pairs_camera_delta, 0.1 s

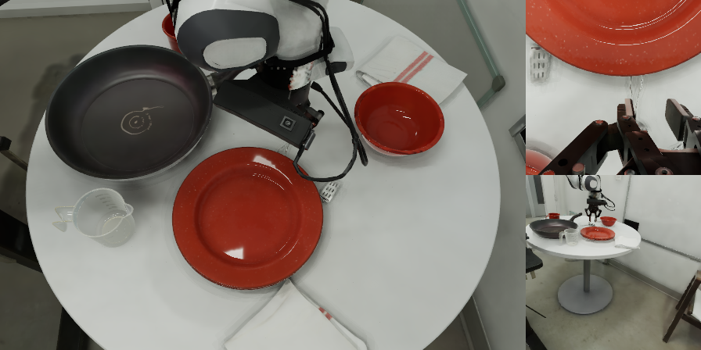R 34 -81 677, 1 43 90, -85 -47 23, 36. Camera 640, 1 -45 -89

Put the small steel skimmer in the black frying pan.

position x=+2 y=+6 z=+4 rotation rx=-1.1 ry=-1.1 rz=-0.5 grip=-1
